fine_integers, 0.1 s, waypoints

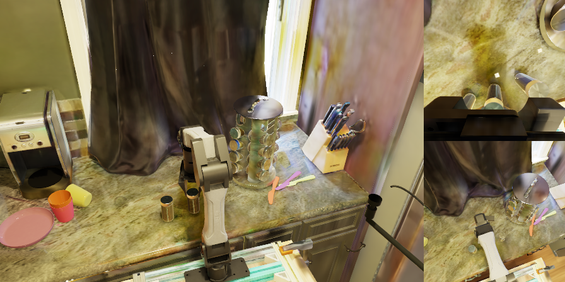R 284 5 95, 13 -5 -99, -36 -93 0, 41. Camera -654 214 955, 80 -24 -55, -29 -96 0
28413,466,9546,30573,-5630,2203,4125

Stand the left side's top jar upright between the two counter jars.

27603,511,8952,30609,-5335,1700,0
